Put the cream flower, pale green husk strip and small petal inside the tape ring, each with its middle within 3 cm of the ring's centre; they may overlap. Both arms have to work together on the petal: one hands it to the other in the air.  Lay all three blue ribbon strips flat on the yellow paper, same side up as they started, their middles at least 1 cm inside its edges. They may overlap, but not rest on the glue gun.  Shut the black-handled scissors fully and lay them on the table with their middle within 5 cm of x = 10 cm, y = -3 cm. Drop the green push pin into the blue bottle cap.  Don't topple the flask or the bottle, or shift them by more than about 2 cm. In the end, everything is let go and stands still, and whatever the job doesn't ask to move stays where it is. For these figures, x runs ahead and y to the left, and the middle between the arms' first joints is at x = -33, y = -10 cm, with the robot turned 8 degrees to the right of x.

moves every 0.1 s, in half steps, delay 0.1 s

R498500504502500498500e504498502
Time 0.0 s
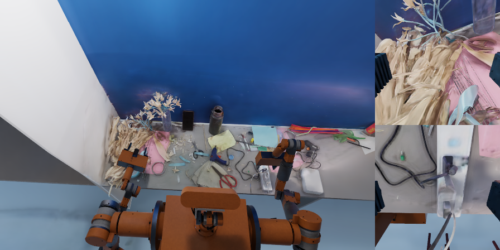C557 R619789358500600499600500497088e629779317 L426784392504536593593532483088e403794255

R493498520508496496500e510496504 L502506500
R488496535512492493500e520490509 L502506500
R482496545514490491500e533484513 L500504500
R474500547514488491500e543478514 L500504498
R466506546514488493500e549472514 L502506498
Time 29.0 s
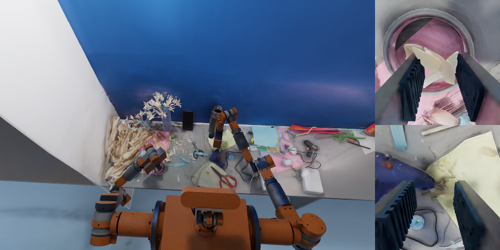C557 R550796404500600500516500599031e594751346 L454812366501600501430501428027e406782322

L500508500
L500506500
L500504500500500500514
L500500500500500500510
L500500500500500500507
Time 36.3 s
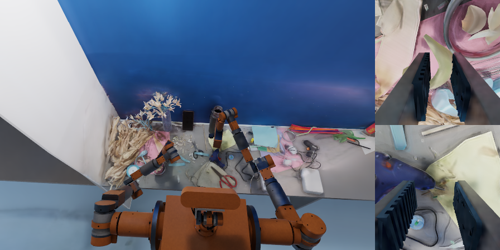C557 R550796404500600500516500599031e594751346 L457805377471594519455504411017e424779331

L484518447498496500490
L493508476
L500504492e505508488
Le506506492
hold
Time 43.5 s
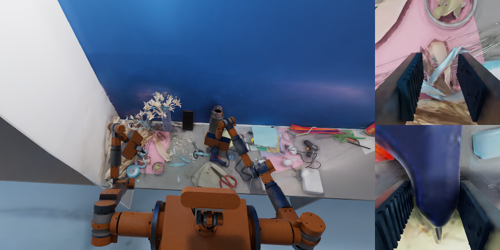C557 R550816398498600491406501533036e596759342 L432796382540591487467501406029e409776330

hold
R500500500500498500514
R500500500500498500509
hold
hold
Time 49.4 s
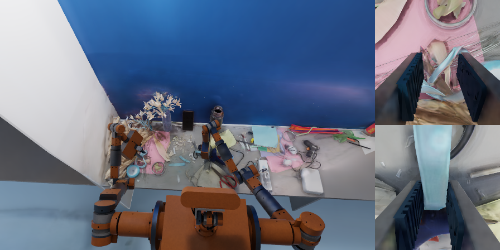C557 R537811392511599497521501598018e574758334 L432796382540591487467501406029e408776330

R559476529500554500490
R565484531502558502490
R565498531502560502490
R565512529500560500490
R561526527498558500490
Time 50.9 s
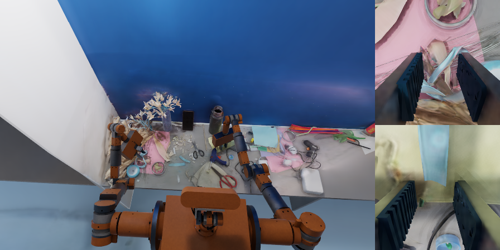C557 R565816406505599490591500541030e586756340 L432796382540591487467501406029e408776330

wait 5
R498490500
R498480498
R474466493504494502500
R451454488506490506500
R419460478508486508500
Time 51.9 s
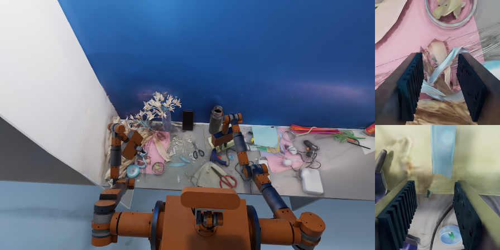C557 R562811405504600491590500543030e584757339 L432796382540591487467501406029e408776330

R401470472510482508500
R386486467510480508500
R384496467512482509500
R382500465512480509500
R382500465510480508500
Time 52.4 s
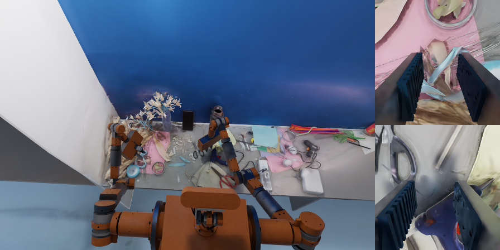C557 R535806398497600502582501557030e572759332 L432796382540591487467501406029e408776330

R382502465510480508500
R384502465510480510500e465502476
R390516465510482510500e473504477
R399528471512482507500
R423538475508486506500
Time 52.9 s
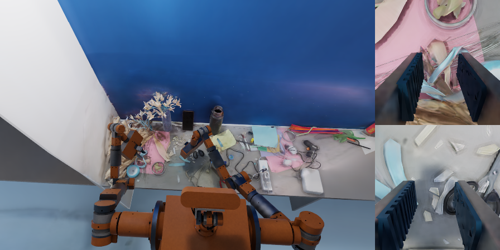C557 R505808390488599512570500571030e562760325 L432796382540591487467501406029e408776330

R445542480504490504500
R473534487502494502500e502504498
R494522494e512504507
R502510502
hold
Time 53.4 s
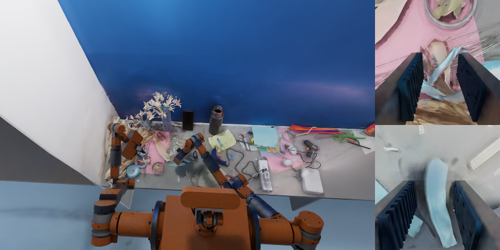C557 R494816386484598514565500576030e559762321 L432796382540591487467501406029e408776330

hold
hold
R502502500500498498500
R502504500498496498500
R502504500498494500500
R504504500
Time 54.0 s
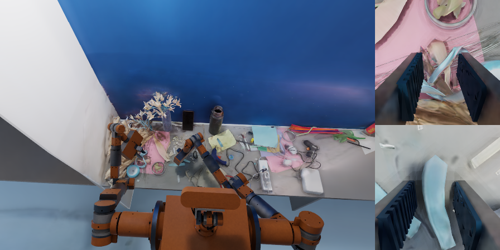C557 R495817386485598512564500577030e559762322 L432796382540591487467501406029e408776330

hold
R500502500
R500504500e510500510
R500506500e513500511
R504506502
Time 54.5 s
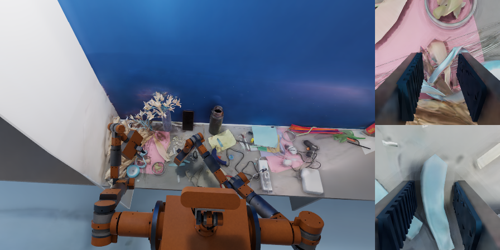C557 R494818385484598512563501578030e561762323 L432796382540591487467501406029e408776330

R502504500
R500500500
R500500500
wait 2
R500500500500500500470
R500500500500500500470
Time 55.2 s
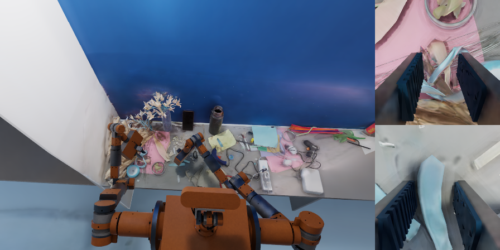C557 R495818386484598512563500578026e561762323 L432796382540591487467501406029e408776330

R500502500500500500479
R500500500500500500479
R500500500500500500479
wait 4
R500490500
R500478500
R516454501500504500490
R532436503498508498490
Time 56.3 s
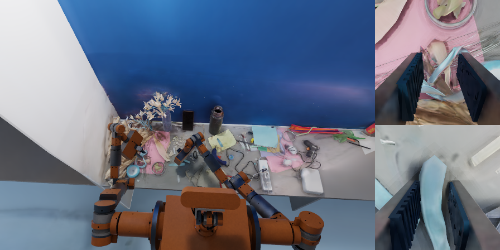C557 R496815385485598512563501577022e562762324 L432796382540591487467501406029e409776330

R557432511498514496490
R577432519498518496490
R594456532496520496490e554496540
R602478545496520496490e562496541
R611492555496522494490
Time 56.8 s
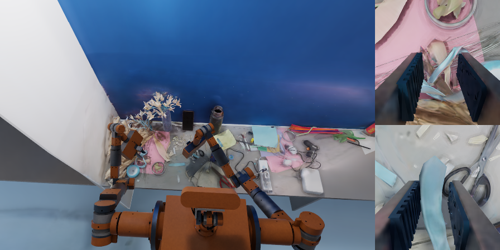C557 R514801389489599510574501568022e570760331 L432796382540591487467501406029e409776330

R611496555496522494490
R611498555498520496490
R611500555498520498490
R613500555498520500490
R613500557500520500490
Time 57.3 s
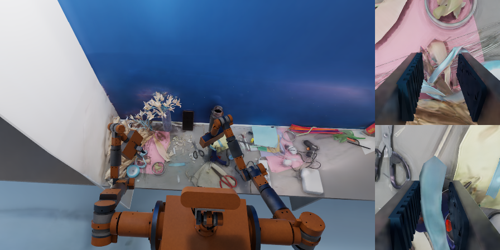C557 R543800404495599509585500552022e585759338 L432796382540591487467501406029e409776330

R607508557500520500490
R603516555500520500490
R589536558500520500490
R577556561500520498490
R556560546498516498490
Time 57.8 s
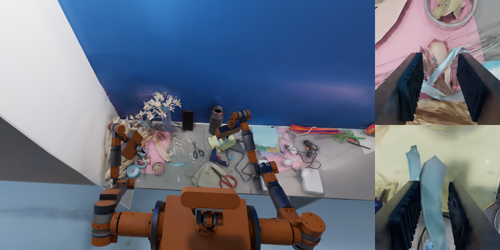C557 R569806419496599510593500536022e599757343 L432796382540591487467501406029e409776330

R540554532498510500490
R519536515
R506520502
R502508500500500500514
R500502500500500500510
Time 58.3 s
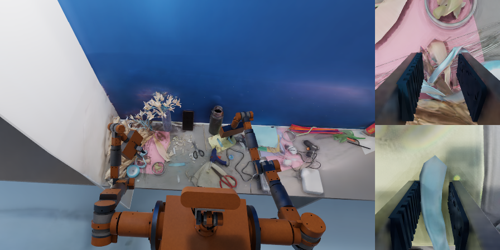C557 R576815425498600509596500529023e601755345 L432796382540591487467501406029e409776330

R500500500500500500507
hold
hold
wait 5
R498490498
R496478496
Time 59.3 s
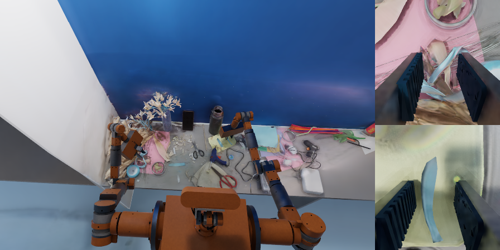C557 R576815425498600509596500530032e601755345 L432796382540591487467501406029e409776330

R479456481502488500500
R464440464502478500500
R439444445500468500500
R421452434500462500500
R401470432500458500500
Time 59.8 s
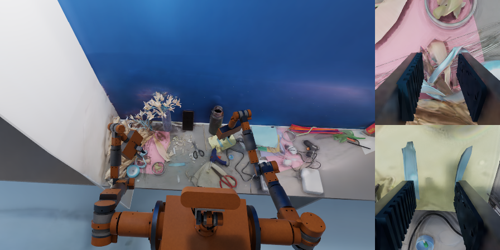C557 R566803416496600509588499547032e598757343 L432796382540591487467501406029e409776330

R391488435500458500500
R387498435500458500500
R385500435502458502500
R385500435502456502500
R385500435500456502500
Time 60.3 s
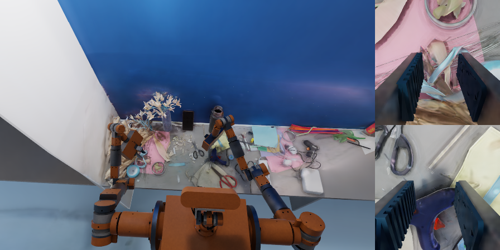C557 R538800399493599507563499577032e585760338 L432796382540591487467501406029e409776330

R385500435500458504500
R383498435502456508500
R385502437502456508500
R387506437502456506500
R394528451502456506500
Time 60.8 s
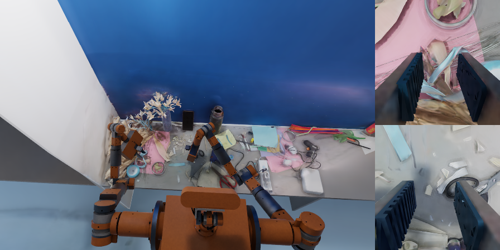C557 R507800382485599504527500596032e571760332 L432796382540591487467501406029e409776330

R402550464502458506500
R429560477500468504500
R451564488500476504500
R474544495500488502500
R492526496
